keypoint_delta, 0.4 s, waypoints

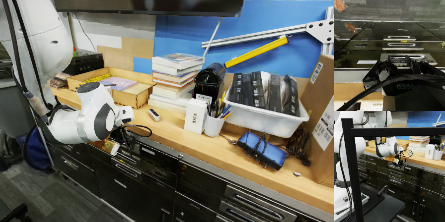R -158 492 582, 19 92 34, -87 0 50, 53. Camera 732, 2 47 88, 100 -5 0

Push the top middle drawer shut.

R484486472530500486475500518
